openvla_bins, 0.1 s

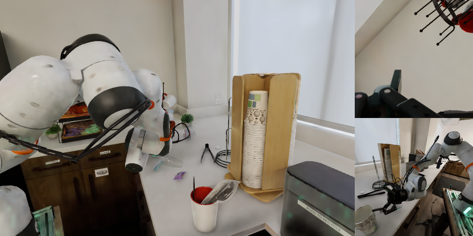R -158 7 1022, 4 -56 82, -64 61 45, 89. Camera 501, -5 -97 -25

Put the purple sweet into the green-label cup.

128 128 128 128 128 128 255
